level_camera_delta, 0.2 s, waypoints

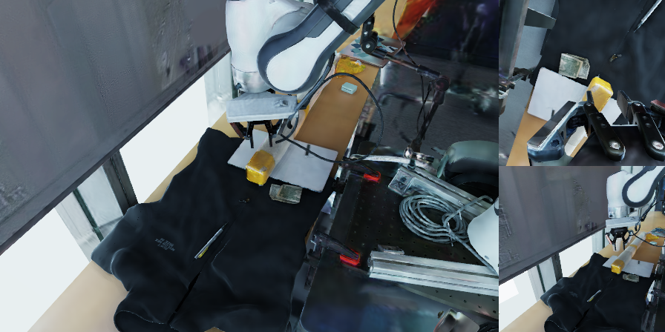R 28 523 621, 9 99 5, -100 9 -1, 40. Camera 741, 0 70 72, 100 0 0

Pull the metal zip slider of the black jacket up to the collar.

R480535496499514503501
